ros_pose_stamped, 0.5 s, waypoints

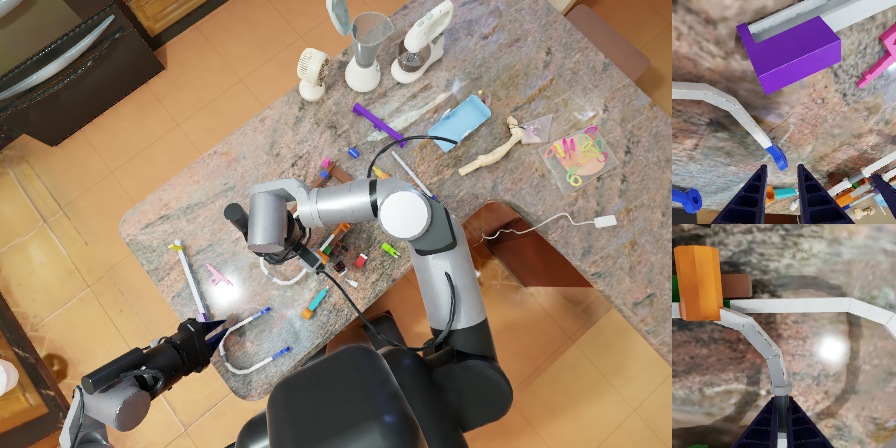R 348 -12 54, -20 -1 -98, -43 90 8, 8. L 249 214 71, 16 -50 -85, 91 -25 32, 22. Camera 223 -84 960, 15 -7 -99, -43 -90 0
right_pose: {position: {x: 0.3482, y: -0.0118, z: 0.0538}, orientation: {x: 0.224, y: -0.970, z: -0.019, w: 0.098}}
right_gripper: {position: 0.0077}
left_pose: {position: {x: 0.2486, y: 0.2143, z: 0.0705}, orientation: {x: 0.787, y: 0.553, z: -0.082, w: 0.262}}
left_gripper: {position: 0.0220}

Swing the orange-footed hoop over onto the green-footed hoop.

right_pose: {position: {x: 0.3482, y: -0.0119, z: 0.0539}, orientation: {x: 0.224, y: -0.969, z: -0.019, w: 0.098}}
right_gripper: {position: 0.0000}
left_pose: {position: {x: 0.2316, y: 0.2398, z: 0.0577}, orientation: {x: 0.660, y: 0.699, z: -0.191, w: 0.201}}
left_gripper: {position: 0.0224}
